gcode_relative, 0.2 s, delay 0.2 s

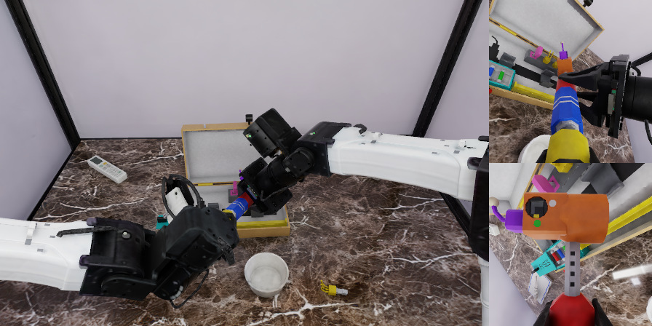R 321 -1 146, 32 46 -83, -54 -63 -56, 30. L 211 38 201, 82 -34 -45, 7 -72 69, 30. Camera -169 -1 663, 76 0 -65, 0 -100 -1

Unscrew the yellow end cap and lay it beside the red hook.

T1 G91 G1 X-0.2 Y0.3 Z0.0 A0.0 B0.0 C0.0 S17.4
T2 G91 G1 X-1.4 Y0.3 Z-0.4 A0.0 B0.2 C-0.2 S19.2
